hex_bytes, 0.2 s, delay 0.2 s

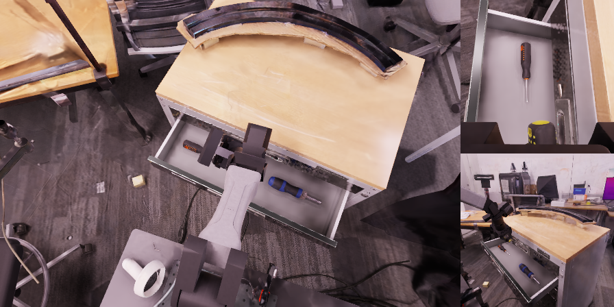R 12 805 287, -33 80 49, 41 -35 84, 30. Camera 770, -2 94 35, 100 2 0

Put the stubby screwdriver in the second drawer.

75B79890B7EB8047F2DD5
